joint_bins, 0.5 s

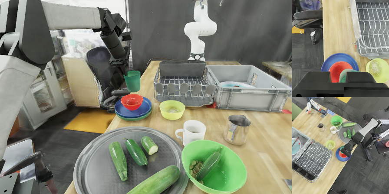R joints 39 132 131 -56 1 -11, 423 333 193, 43 33 -84, 74 -67 12, 4. Camera 242 -279 405, 37 81 -46, 90 -43 -5

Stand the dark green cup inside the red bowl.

130 126 86 169 129 128 0
